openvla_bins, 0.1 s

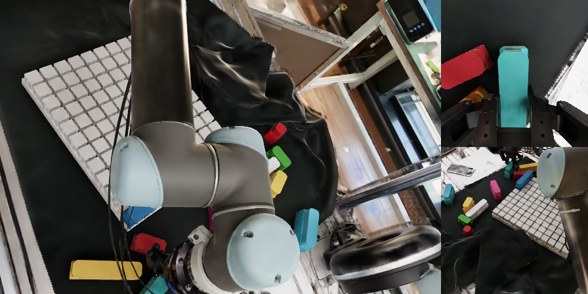R -107 254 709, -41 38 83, 72 69 4, 31. Camera 768, 41 -38 -83

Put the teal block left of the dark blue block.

128 128 128 128 128 128 0
